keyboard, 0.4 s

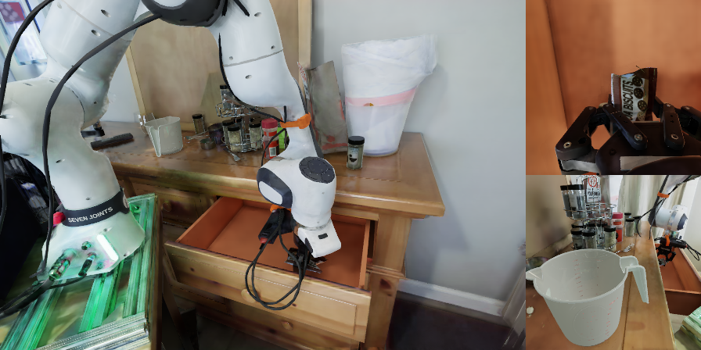R 67 554 524, -4 97 24, 44 -20 88, 61. Camera 348, -4 45 89, 100 9 0

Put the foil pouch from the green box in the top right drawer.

> f5
